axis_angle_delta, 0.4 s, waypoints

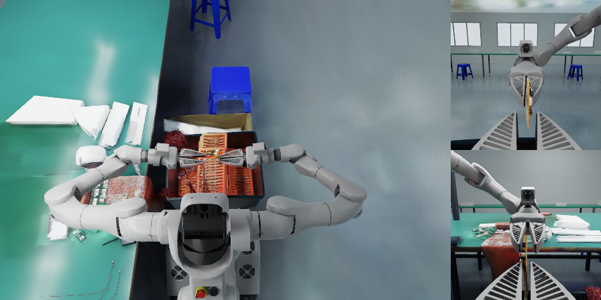R 363 -48 115, -1 99 -13, 100 1 -1, 7. L 364 39 119, 0 -99 -12, -100 0 0, 23. Camera -178 -40 1203, 48 -2 -88, -2 -100 2

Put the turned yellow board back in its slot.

right position: 4.3 1.9 -3.8; rotation: -1.00 -0.01 -0.02 27.0; gripper: 0.0
left position: 5.5 3.9 -3.9; rotation: 1.00 -0.03 0.01 16.3; gripper: 2.4
